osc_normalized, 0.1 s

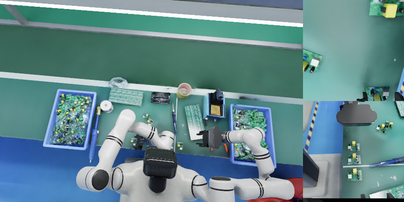R 220 -231 120, 1 48 -88, 100 0 1, 45. L 179 128 29, 0 49 -87, -100 0 1, 55. Camera 79 38 1166, 31 2 -95, 9 -100 1

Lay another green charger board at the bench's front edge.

[0.000, 0.000, 0.000, 0.000, 0.000, 0.000, -0.43, 0.075, -0.027, 0.100, -0.096, 0.054, -0.096, -1.00]
